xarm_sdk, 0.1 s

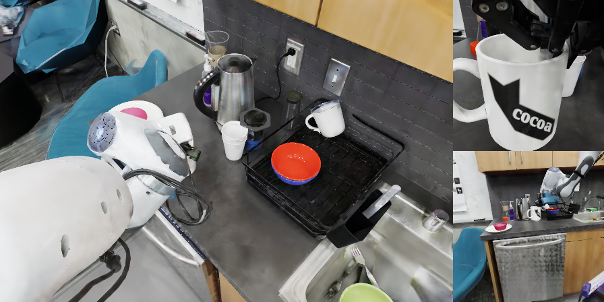R 684 18 293, 62 -8 -78, -13 -99 0, 11. Camera 227 -279 910, 60 25 -76, 37 -93 -1
arm.set_servo_cartesian([684.3, 18.4, 292.9, 179.9, -38.9, -7.3])
arm.set_gripper_position(105)

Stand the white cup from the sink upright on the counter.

arm.set_servo_cartesian([709.9, 58.3, 271.9, 179.9, -38.8, -6.3])
arm.set_gripper_position(1)
